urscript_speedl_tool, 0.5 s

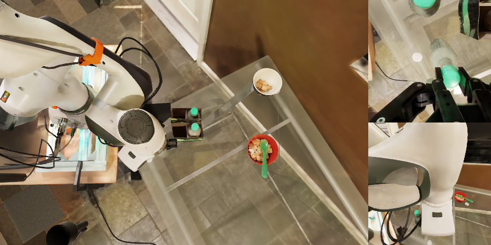R -89 795 87, 1 100 0, 100 -1 5, 26. Camera 956, 0 98 21, 100 0 0

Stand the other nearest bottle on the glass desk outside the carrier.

speedl(in_tool([-0.001, -0.001, -0.058, -0.01, -0.01, 0.00]), a=5)
rq_move(33)
